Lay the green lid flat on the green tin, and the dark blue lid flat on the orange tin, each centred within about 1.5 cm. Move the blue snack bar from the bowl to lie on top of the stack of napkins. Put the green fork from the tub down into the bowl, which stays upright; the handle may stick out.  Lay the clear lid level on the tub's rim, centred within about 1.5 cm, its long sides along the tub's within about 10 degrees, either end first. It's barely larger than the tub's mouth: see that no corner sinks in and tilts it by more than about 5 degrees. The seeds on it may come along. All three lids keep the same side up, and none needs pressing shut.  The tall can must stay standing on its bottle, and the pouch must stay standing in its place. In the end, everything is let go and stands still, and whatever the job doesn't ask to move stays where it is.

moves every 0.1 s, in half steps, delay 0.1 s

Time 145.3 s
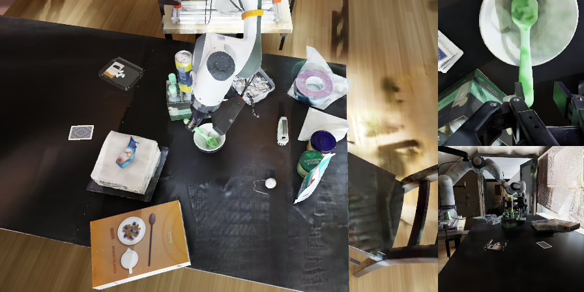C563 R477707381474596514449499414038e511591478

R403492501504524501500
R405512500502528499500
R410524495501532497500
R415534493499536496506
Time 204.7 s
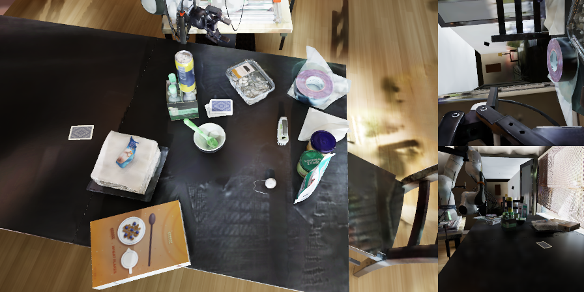C563 R514689469586507450497600509088e490571497

hold
hold
hold
hold
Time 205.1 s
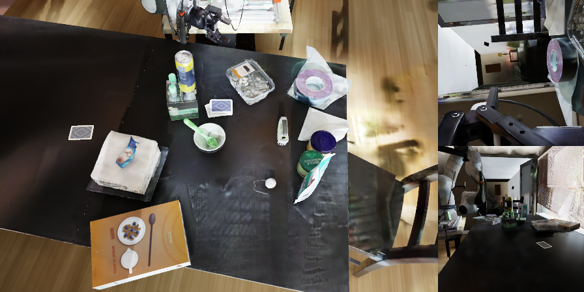C563 R514689469586507450497600509088e490571497

hold
hold
hold
hold
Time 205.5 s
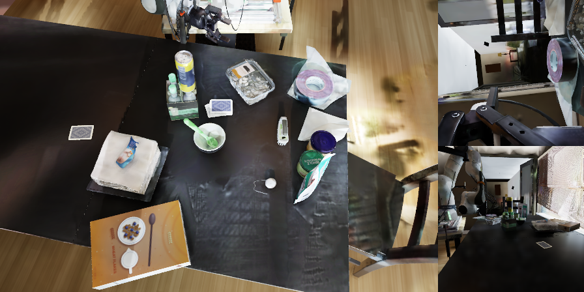C563 R514689469586507450497600509088e490571497

hold
hold
hold
hold
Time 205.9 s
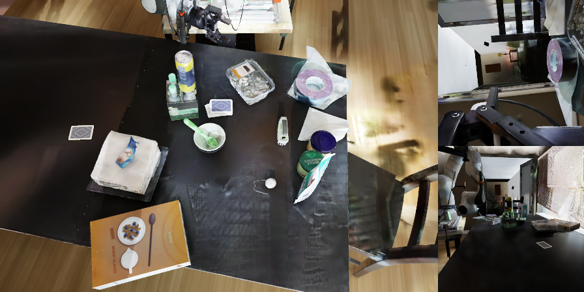C563 R514689469586507450497600509088e490571497

done
